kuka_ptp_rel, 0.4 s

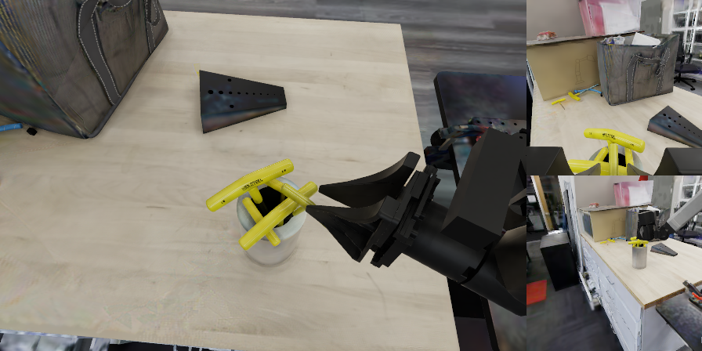R joints 37 100 53 35 66 17, 423 133 235, 87 -49 -9, -50 -86 -10, 29. Camera 483 277 574, 3 -46 -89, -100 -7 1

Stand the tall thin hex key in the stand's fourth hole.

PTP_REL {A1 -0.32, A2 2.02, A3 -0.67, A4 3.56, A5 -0.61, A6 -1.61}
GRIP(28.5)
